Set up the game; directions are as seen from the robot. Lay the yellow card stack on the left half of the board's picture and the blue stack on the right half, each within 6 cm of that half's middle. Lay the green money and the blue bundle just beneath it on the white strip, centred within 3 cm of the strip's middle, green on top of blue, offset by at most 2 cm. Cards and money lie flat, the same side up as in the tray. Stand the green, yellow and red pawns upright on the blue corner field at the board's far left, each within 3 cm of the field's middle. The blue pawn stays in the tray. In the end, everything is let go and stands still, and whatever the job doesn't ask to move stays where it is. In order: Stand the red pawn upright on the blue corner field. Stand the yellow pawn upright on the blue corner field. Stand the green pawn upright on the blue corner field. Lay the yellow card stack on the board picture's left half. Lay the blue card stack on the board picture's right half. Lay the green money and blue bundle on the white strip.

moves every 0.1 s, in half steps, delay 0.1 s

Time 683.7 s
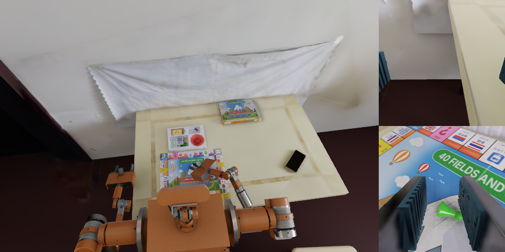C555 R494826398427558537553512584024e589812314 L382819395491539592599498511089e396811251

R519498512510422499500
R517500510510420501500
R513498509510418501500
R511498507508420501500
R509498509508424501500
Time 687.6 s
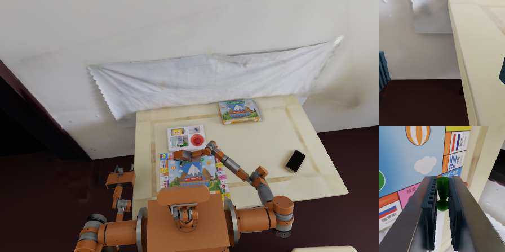C555 R462823409437573525423443471008e578791361 L382819395491539592599498511089e396811251

R432510513573464457500
R433510511570464459500e414490495
R444520513551472469500e426512473
R457532512532482481500
R473536509517490490500
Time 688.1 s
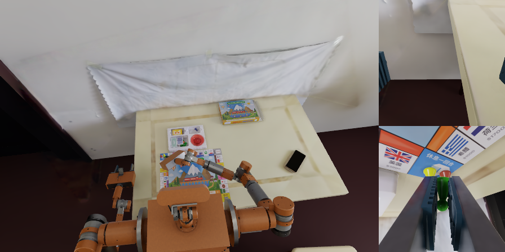C555 R446829413451571551427498431008e560787362 L382819395491539592599498511089e396811251

R483534506504496496500e479520470
R493522505e485524468
R500516500
R498506500500500500510
R500500500500500500510
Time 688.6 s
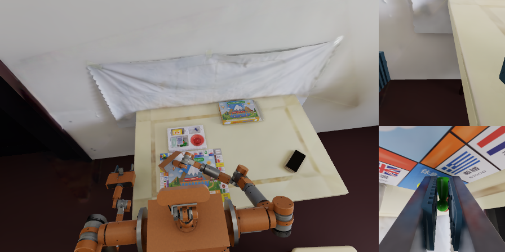C555 R445833414451571551428500431012e557789359 L382819395491539592599498511089e396811251

R500500500500500500505
hold
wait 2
R504494496
R507488491
R514466485500502502500
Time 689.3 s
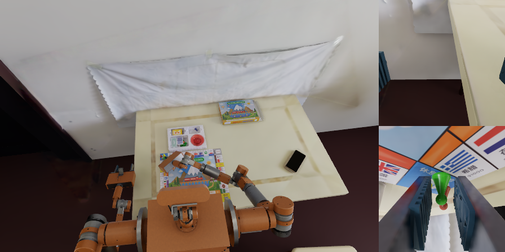C555 R446831413451571551428500431017e559790358 L382819395491539592599498511089e396811251

R520446484
R538444486493516513500
R555446489485530525500
R584458488478546538500 L513500511498500500489
R608470489473562550500 L524500522494500499489
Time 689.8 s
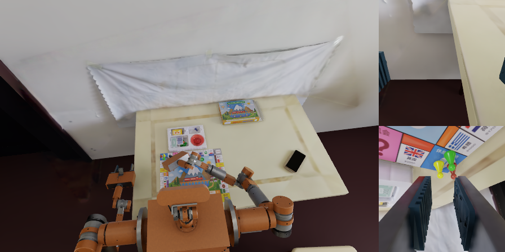C555 R458817410450567555416479450017e567796352 L383819396491539592599498511084e399812256

R622478488468568555500 L553496550490500499494
R626480488466570557500 L579494574486500499500
R622484484466568555500 L588490585484502498500
R618482486468568555500 L590490587484502498500
R618482488468568555500 L594490588484500496500
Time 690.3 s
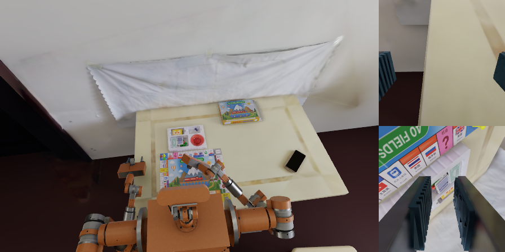C555 R494810407458560568437427526017e578811322 L405820416491554583599499511079e414812283

R620482488468566555500 L594490586484500496500
R618486486472564558500 L592490586484502498500
R618492486474562562500 L590490585482502498500
R624502484477560568540 L594488590482500498500
R628506487483560573540 L595488592482500498500
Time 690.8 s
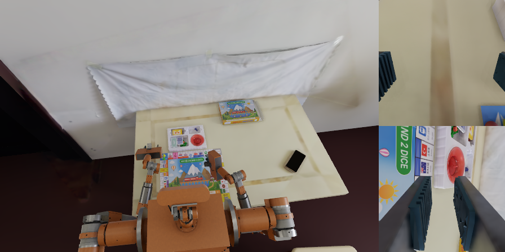C555 R524806404466556575505421561027e579814296 L428820436493567574599500510079e428804311

R626508484483558571532e521488386 L596494586482502498500e517436616
R624510484483556569519e512484401 L592490586484502498500e505430615
R626510488483558569507 L588488587484502498500
R626510486481558568500 L588488587482500498500
R622508484483556569500 L583492579486500501500
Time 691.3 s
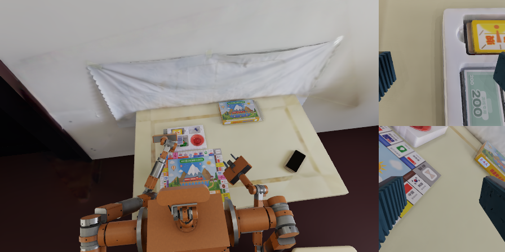C555 R558808401475548584581462545059e579811271 L452820458494580560599500510079e435784340

R618508486485554567500 L573498572490502501500e504382597
R585506490489538545500e479494488 L551508553494500499500e493408572
R551504495493524525500e492498497 L525522533
R522502498497510512500 L512514517
R504500498 L504508504
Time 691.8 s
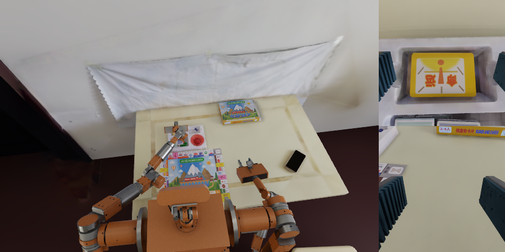C555 R577809399484547587598499518059e573809265 L465824470494583555599500510079e437763357

L500504500
hold
hold
hold
hold
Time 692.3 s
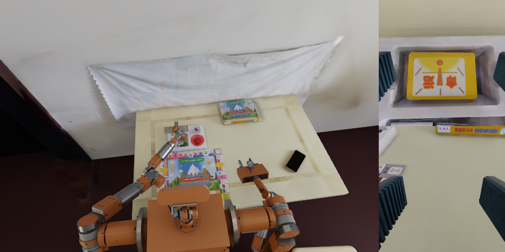C555 R577809399484547587598499518059e573809265 L465824470495583556599500510079e437762357

L500504502
L498508504
L498510504
L497516506
L498520504
L500518500
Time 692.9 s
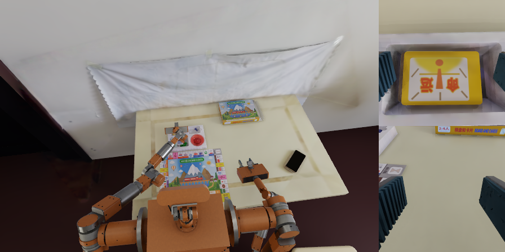C555 R577809399484547587598499518059e573809265 L465828471495583555600500510079e437760358

L500512500e491492509
L500508500e489492509
hold
hold
hold
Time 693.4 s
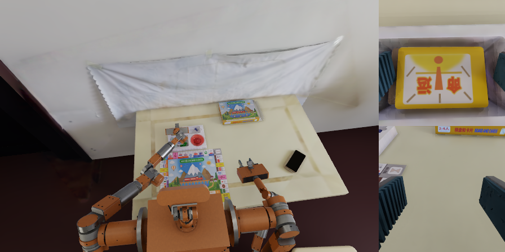C555 R577809399484547587598499518059e573809265 L466830471495583555600500509079e436760359

hold
L500500500500498500484
L500500500500498500484
L500498500500500500491
L500500500500500500494
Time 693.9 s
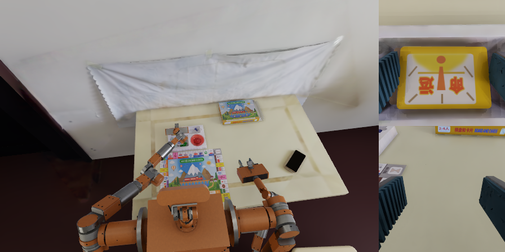C555 R577809399484547587598499518059e573809265 L466830471495583556599499510069e436759359

L500500500500500500494
L500500500500500500494
L500500500500500500504
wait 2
L500492500
L500484500
L501468494
L501452488
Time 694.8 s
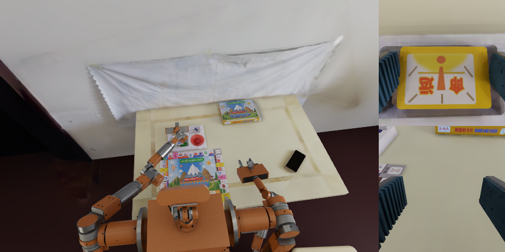C555 R577809399484547587598499518059e573809265 L466825471495583556600499510069e436763357

L508454461
L509460433e482576460
L512488399e480592442
L511504385
L516512377
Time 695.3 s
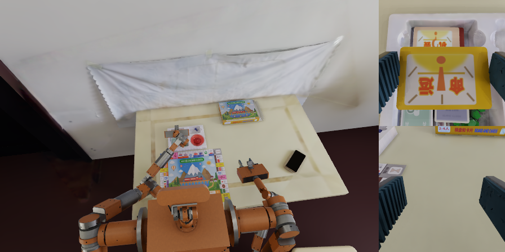C555 R577809399484547587598499519059e573809265 L468817447495583556599499510069e433782343

L516522375498502498500
L517518373e486568422
L517518371e483562424
L512518375
L514518377498502498500
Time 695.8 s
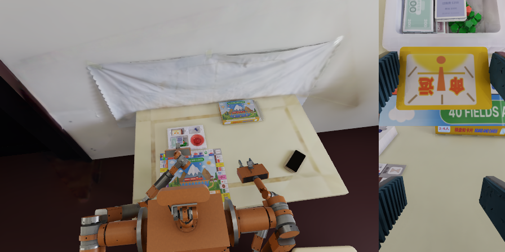C555 R577809399484547587598499519059e573809265 L471820417496583556600499510069e431798324

L514520379
L514524383
L511536405
L512546423e507524408
L505542446e516516419
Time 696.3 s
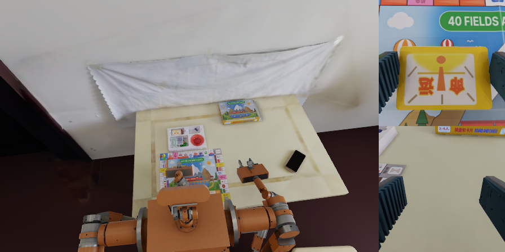C555 R577809399484547587598499519059e573809265 L472828390495583556600499510069e430807304

L504540462
L502524484
L498512496
L500504500500502500514e520496476
L500502500500502500514e527496473
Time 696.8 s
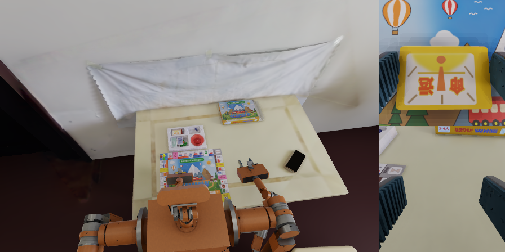C555 R577809399484547587598499519059e573809265 L473833386496583556600499509074e432809294

L501506494498498500508
hold
hold
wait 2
L500488500
L500476500
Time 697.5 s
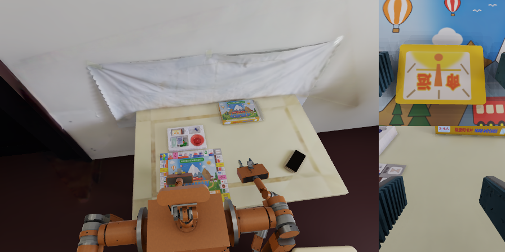C555 R577809399484547587598499519059e573809265 L473833386496583555600499509082e435808293

L498462518498500500500
L499450534496502500500
L499458568494500499460e533470572
L498476596490500499460e525462597
L495484612488500499464
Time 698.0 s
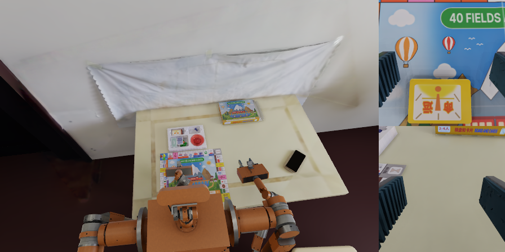C555 R577809399484547587598499519059e573809265 L473824399497586550600499508060e440802307

L492482624490498499476
L494484624488498499488
L496484626488500501495e476424636
L494482624490500501500e466412635
L489472630492498501500
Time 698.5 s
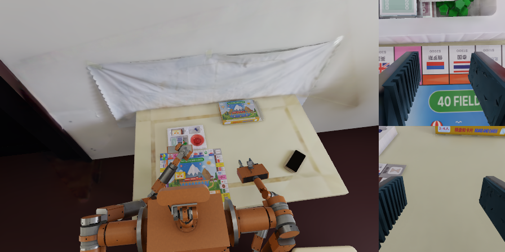C555 R577809399484547587598499519059e573809265 L473822430498592539600499508038e441783337

L491486612492498501500
L493498594494498501500
L500512564e486422559
L500520538e486446539
L498514522
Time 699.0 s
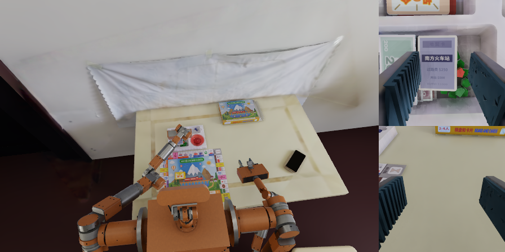C555 R577809399484547587598499519059e573809265 L473824452497594534600499509037e438763357

L501508506
L502506500
hold
hold
hold
